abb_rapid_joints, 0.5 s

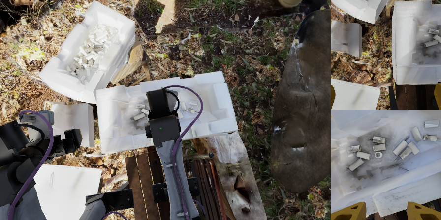R joints 3 82 80 -68 4 25, 310 -144 284, 35 -6 -94, -37 -92 -8, 36. L joints 12 77 98 -84 6 11, 275 193 386, 47 0 -88, 0 -100 0, 93. Camera 167 -130 973, 23 -3 -97, -16 -99 0
T_ROB_R: MoveAbsJ [3.3,81.6,79.9,-68.1,4.2,25.2], vmax, fine, tool0;
T_ROB_R: g_MoveTo 35.8;
T_ROB_L: MoveAbsJ [12.4,77.1,98.5,-83.7,5.7,11.0], vmax, fine, tool0;
T_ROB_L: g_MoveTo 93.0;

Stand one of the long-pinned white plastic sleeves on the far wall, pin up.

T_ROB_R: MoveAbsJ [20.3,102.5,72.4,-47.8,21.0,75.6], vmax, fine, tool0;
T_ROB_R: g_MoveTo 35.6;
